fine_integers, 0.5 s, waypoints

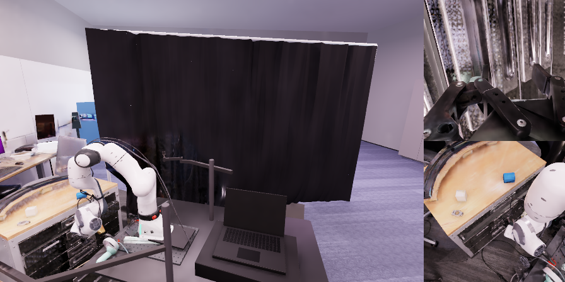R 493 105 -207, 76 -20 -62, -59 18 -79, 56. Camera -738 932 755, 31 -92 -24, -95 -32 0
49276,10538,-20684,-14563,19338,-9194,5648

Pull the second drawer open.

45255,10912,-23097,-15093,19896,-8657,5564
